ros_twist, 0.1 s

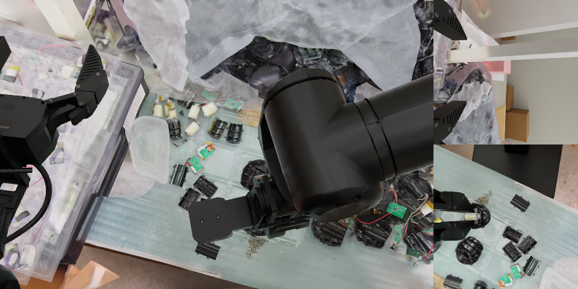R 271 -48 30, 0 0 -100, 98 18 0, 15. L 480 242 257, 95 -13 -29, -14 -99 -1, 108. Camera 175 44 750, 30 -1 -95, -4 -100 0

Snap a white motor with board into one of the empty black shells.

right_twist: {linear: {x: 0.003, y: -0.001, z: 0.012}, angular: {x: 0.00, y: 0.00, z: 0.00}}
right_gripper: {position: 0.030}
left_twist: {linear: {x: 0.000, y: 0.000, z: 0.000}, angular: {x: 0.00, y: 0.00, z: 0.00}}
left_gripper: {position: 0.108}
